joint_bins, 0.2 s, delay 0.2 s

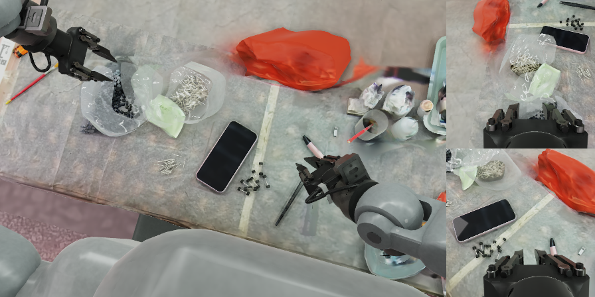R joints 28 25 -109 128 81 -18 24, 319 -122 104, 32 38 -87, 75 -66 -1, 22. L joints 22 -13 28 -96 -19 8 60, 395 309 160, 9 -50 -86, -99 -8 -6, 41. Camera 112 -6 1099, 19 5 -98, 26 -97 0

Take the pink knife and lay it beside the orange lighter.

131 127 123 110 117 127 105 80 128 128 128 128 128 128 128 121
